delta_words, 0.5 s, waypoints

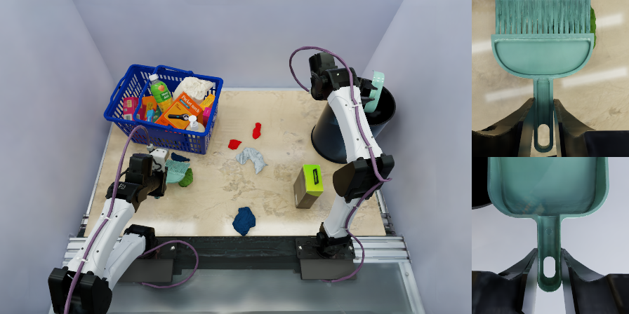R 409 603 553, 83 43 36, 10 -75 66, 26. L -261 872 364, 11 81 58, 98 0 -20, 21. Camera 978, 1 88 48, 100 -1 0

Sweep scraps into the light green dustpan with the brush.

R left 2 down 5 away 8 tipright 2 close 25 L right 4 up 7 away 13 tipaway 4 tipright 1 close 21
